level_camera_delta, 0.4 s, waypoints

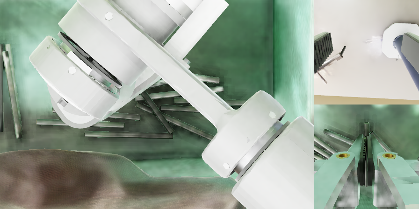R -67 843 8, 2 100 0, 81 -2 59, 2. L -508 721 -68, -3 100 -8, 100 4 2, 74. Camera 870, -5 100 -2, 100 5 0

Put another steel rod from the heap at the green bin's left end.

R499464499500500500499 L498500499500500500500
